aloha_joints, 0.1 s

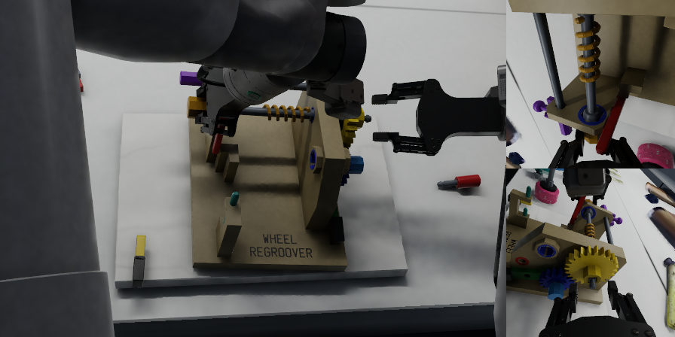R joints 74 47 -113 -59 58 -48 42, 500 -143 126, 19 93 -30, 89 -4 45, 38. L joints -113 6 132 -89 -73 57 -11, 511 74 128, 44 17 -88, -90 5 -44, 24. Camera 2 203 750, 55 -23 -81, -12 -97 19
[-1.978, 0.107, 2.300, -1.547, -1.275, 1.000, -0.194, 0.33, 1.290, 0.828, -1.969, -1.036, 1.006, -0.844, 0.726, 0.53]

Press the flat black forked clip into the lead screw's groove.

[-1.978, 0.107, 2.300, -1.547, -1.275, 1.000, -0.194, 0.00, 1.368, 0.848, -1.987, -1.012, 0.872, -0.865, 0.781, 0.53]
